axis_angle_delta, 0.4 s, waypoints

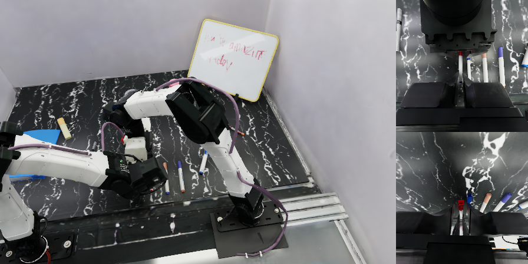R 225 6 32, 3 -3 -100, -4 -100 3, 34. L 162 9 44, 76 -4 -65, -5 -100 0, 8. Camera -304 -102 765, 66 -10 -75, -15 -99 0

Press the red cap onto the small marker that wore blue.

right position: 3.5 0.0 1.0; rotation: 0.12 -0.95 -0.30 3.1
left position: -0.2 0.2 -0.2; rotation: 0.84 0.05 -0.54 0.9; gripper: 0.0
